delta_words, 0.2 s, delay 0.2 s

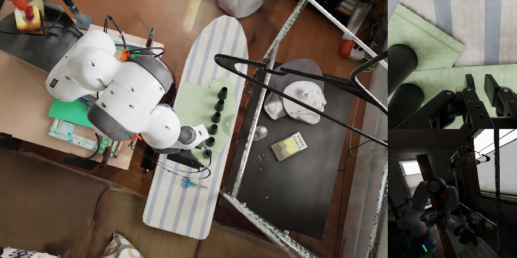R -26 1238 123, 0 100 1, -94 0 34, 16. Camera 1425, 0 99 16, 100 0 0

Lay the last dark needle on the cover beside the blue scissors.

R right 13 up 4 away 58 cw 2 open 4
